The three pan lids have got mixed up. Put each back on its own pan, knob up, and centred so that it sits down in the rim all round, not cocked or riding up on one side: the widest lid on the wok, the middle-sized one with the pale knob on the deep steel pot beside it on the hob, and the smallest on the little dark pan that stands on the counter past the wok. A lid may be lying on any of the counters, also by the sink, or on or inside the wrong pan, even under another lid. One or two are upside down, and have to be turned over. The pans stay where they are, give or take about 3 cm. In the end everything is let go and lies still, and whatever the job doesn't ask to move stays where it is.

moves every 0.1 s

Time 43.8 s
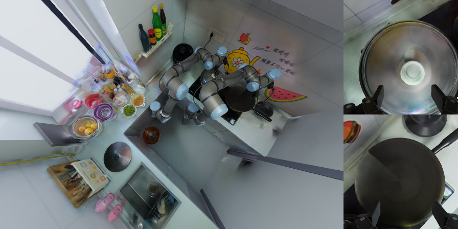C576 R691725361521598502507500400087 L610736431520597509537501407083

R499500487500502500500 L429510508499498493500
R498500475500505500500 L429510508499498493500
R495501449499511499500 L429511509498499492500
R493502433499515498500 L429511509499499492500
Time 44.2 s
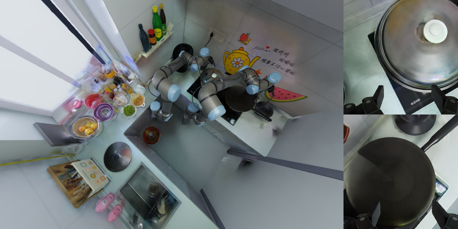C576 R690725353521598500502500400087 L586740434528596508539496408083

R491502419499517497500 L430512507499498491500
R491502419499517497500 L431513505499498491500
R491502419499517498500 L433513502498498489505
R491503419499517498500 L434514500497498488505
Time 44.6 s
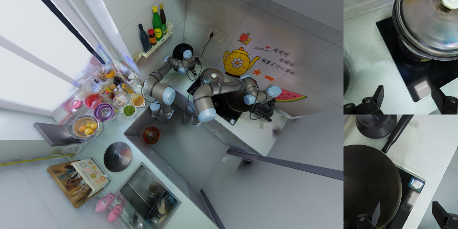C576 R686726319524597493477498403087 L557745436541591506540488409085

R489503421499517498500 L436515497497497486505
R487503422499517498500 L437516495497497486500
R483502425499517498500 L439517492497496484500
R481503426499517498500 L440518489497496483500
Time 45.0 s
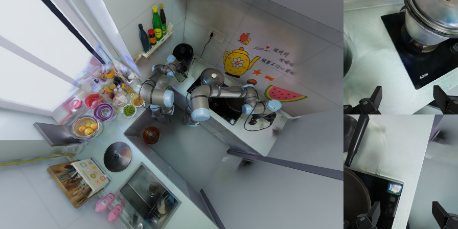C576 R681727290524596486456498410087 L534751433557582505540477412088

R477504430498516498500 L443519486497496481500
R475503431498516498500 L444519484496496480500
R471504435498516498500 L446520481496495478500
R469503436499516498500 L447521479496495478500
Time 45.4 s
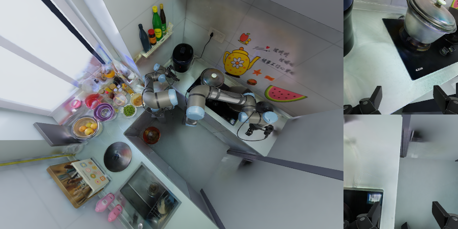C576 R671728266523595479439498421087 L513759427577564504537462415088

R466504439499516498500 L448522477496495477500
R464504440499516498500 L447521477495495477500
R460506444498516499500 L449521477495495477500
R457505446498515499500 L450521478496495478500
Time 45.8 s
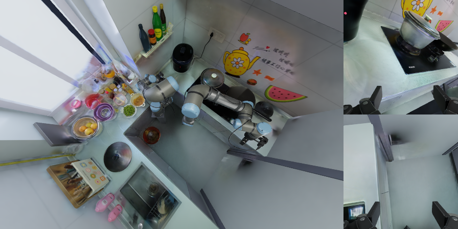C576 R657729244521594473424498435087 L494766419592540507529447420088

R453505449498515499500 L462516483497497483500
R451504450498515498500 L473511488498498488500
R447505453498515499500 L489505495499499495500
R445505454498515499500 L495502498
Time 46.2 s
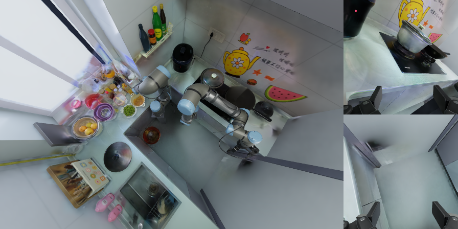C576 R641731228517593468414498449087 L485770415596527509523442422088

R441505458498514499500
R439505460497514499500
R435505463497514499500
R433505464498514499500
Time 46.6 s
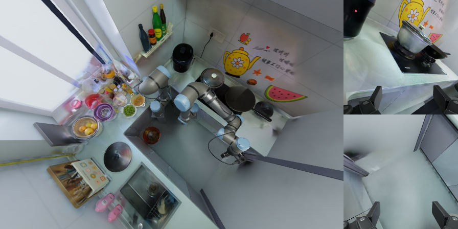C576 R616733212511592461405498468087 L485770415596527509524442422088

R429505467498513499500
R428506470498513499500
R425507473497513500500
R424506474498513500500
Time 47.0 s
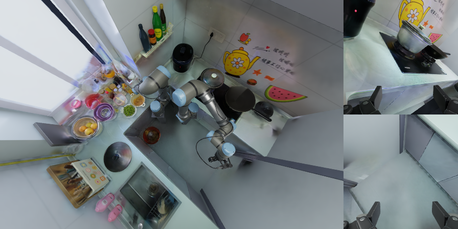C576 R589735201505590457401498484087 L485770415596527509524442422088

R423507476498513500500
R424508477498513500500
R424509480498512500500
R424509481498512500500
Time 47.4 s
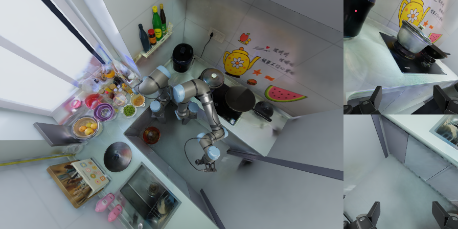C576 R564737193498589454400498499087 L485770415596527509524442422088

R423509484498512500500
R423509485498512500500
R423509488498511500500
R423509488498511500500
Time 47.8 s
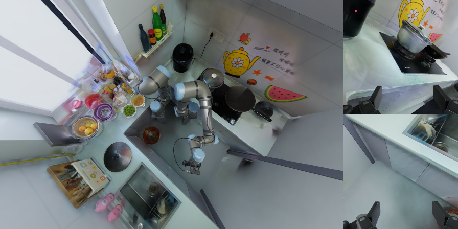C576 R535740188492588453401498514087 L485770415596527509524442422088

R423509491498511500500
R422509492498511500500
R422509495498510500500
R422510496498510500500
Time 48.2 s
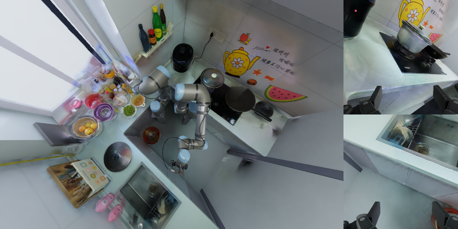C576 R503744185484586452404498529087 L485770415596527509524442422088

R422511498498510500500
R422511500499510501500
R422511502499510501500
R422511504499510501500
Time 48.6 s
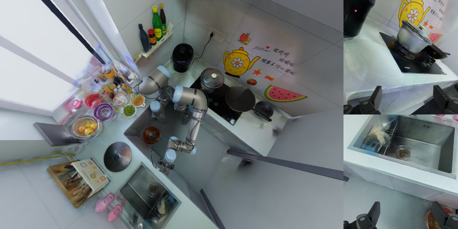C576 R474747186477585453409498541087 L485770415596527509524442422088

R421512506498509500500
R421512508498509500500
R421513510498509501500
R421513512499509501500
